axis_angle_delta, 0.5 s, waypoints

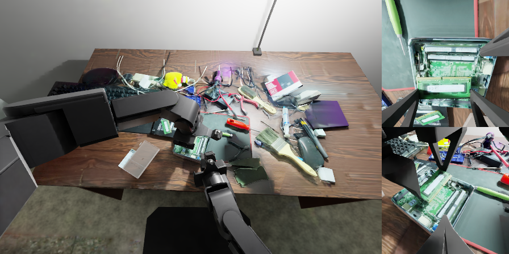R 420 -3 42, 89 26 -38, 28 -96 -1, 0. L 485 41 58, 8 -3 -100, -95 31 -8, 68. Base. Camera 218 27 603, 49 2 -87, 1 -100 -1

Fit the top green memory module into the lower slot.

right position: -1.3 -0.4 -2.5; rotation: -0.38 0.92 0.11 3.9
left position: -0.2 -0.3 -0.3; rotation: 0.16 0.53 -0.83 0.4; gripper: 5.7
base: 0.0 0.0 0.0
